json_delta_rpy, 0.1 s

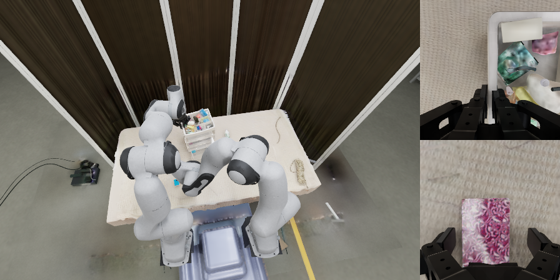R 279 143 23, 1 -19 -98, -97 -23 4, 78. L 624 182 227, 0 1 -100, 25 -97 -1, 5. Camera -195 40 1248, 56 -3 -83, -8 -100 -2

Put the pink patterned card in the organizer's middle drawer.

{"right": {"position": {"x": -0.1, "y": -0.1, "z": -0.4}, "rotation": {"roll": 0.2, "pitch": 0.1, "yaw": 0.3}, "grip": 0.82}, "left": {"grip": 0.00}}
